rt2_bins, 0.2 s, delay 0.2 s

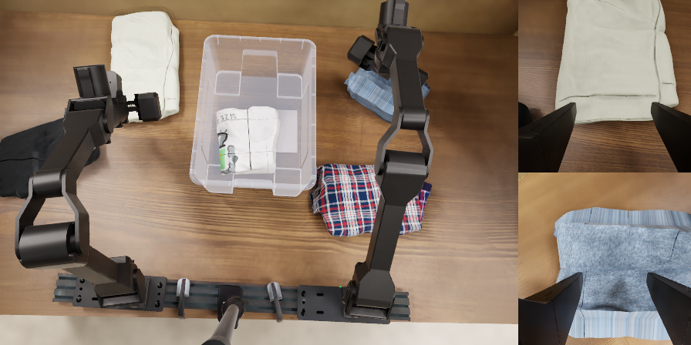R 551 -322 95, 33 -26 -91, -58 -81 2, 56. L 424 307 106, 61 5 -79, 13 -99 4, 64. Camera -13 -19 930, 32 0 -95, 5 -100 1

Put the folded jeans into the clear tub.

0 134 124 121 126 126 125 90 128 128 128 128 128 128 66
